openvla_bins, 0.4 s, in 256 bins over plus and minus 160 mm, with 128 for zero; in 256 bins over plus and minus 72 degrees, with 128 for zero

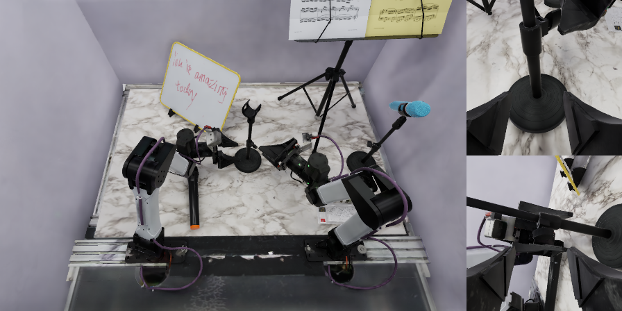R 113 -17 931, -68 -63 38, 26 28 92, 60. L 10 -15 997, 99 -9 6, 11 87 -48, 59. Camera 949, -1 -50 -87

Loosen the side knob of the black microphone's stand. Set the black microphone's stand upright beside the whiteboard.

128 128 128 128 128 128 181 129 128 128 128 128 128 178
